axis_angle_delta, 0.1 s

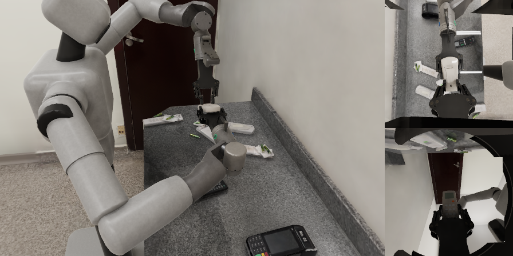R 409 -49 204, -1 100 2, -100 -1 0, 49. L 408 -26 224, 0 -44 -90, -100 0 0, 31. Camera 190 -812 666, 17 81 -56, 98 -20 1

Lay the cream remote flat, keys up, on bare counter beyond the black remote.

right position: 0.0 0.0 0.2; rotation: 0.85 -0.51 0.10 0.2; gripper: 3.0
left position: 0.1 0.3 0.5; rotation: 0.54 0.73 0.42 0.3; gripper: 3.1
